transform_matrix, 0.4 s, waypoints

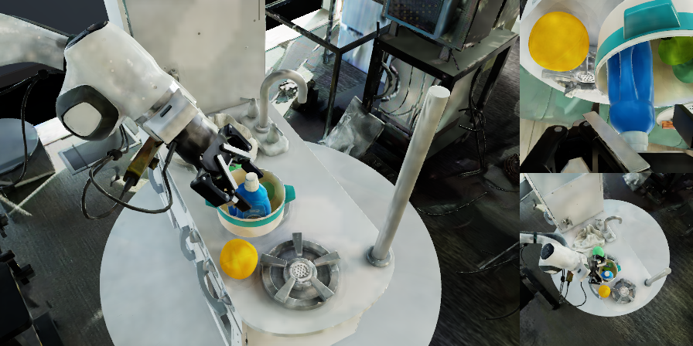R 635 -551 115, 41 -56 -72, 79 61 -2, 71. Camera 360 -939 661, 41 55 -72, 80 -60 0
matrix: -0.449 0.793 0.412 0.635 0.561 0.609 -0.560 -0.551 -0.695 -0.021 -0.719 0.115; gripper: 0.071

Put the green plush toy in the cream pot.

matrix: -0.344 0.870 0.353 0.621 0.726 0.485 -0.487 -0.485 -0.595 0.089 -0.799 0.151; gripper: 0.072
